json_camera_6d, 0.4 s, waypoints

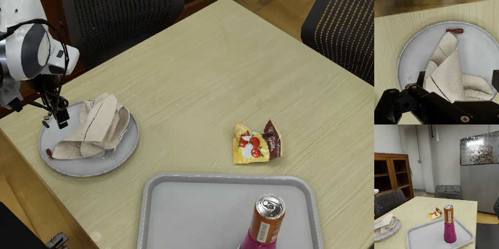R -314 -22 1109, 1 65 76, -56 -63 54, 86. Camera 977, 0 -65 -76
{"arm": {"position": [-0.314, -0.022, 1.109], "rotation": [-0.825, 0.439, -0.356, -0.565, -0.625, 0.539], "gripper": 0.086}}

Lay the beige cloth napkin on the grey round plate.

{"arm": {"position": [-0.315, -0.023, 1.102], "rotation": [-0.818, 0.437, -0.375, -0.576, -0.622, 0.530], "gripper": 0.086}}
